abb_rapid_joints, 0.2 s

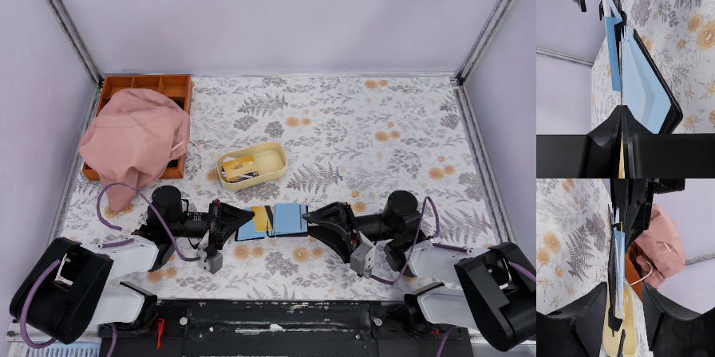R joints 23 72 10 58 -76 -69, 172 -64 160, -14 99 -2, 41 8 91, 33. L joints -24 74 12 47 66 77, 204 67 132, -1 -99 -13, -43 12 -90, 0. Camera -173 8 964, 50 2 -87, 1 -100 -2
T_ROB_R: MoveAbsJ [22.8,72.4,9.8,58.0,-76.0,-69.1], vmax, fine, tool0;
T_ROB_R: g_MoveTo 33.4;
T_ROB_L: MoveAbsJ [-23.8,74.2,12.2,46.7,66.2,77.4], vmax, fine, tool0;
T_ROB_L: g_MoveTo 0.2;

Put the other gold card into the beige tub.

T_ROB_R: MoveAbsJ [23.3,72.5,10.5,57.7,-75.1,-68.6], vmax, fine, tool0;
T_ROB_R: g_MoveTo 34.5;
T_ROB_L: MoveAbsJ [-23.1,74.3,12.7,45.9,66.3,77.4], vmax, fine, tool0;
T_ROB_L: g_MoveTo 0.0;
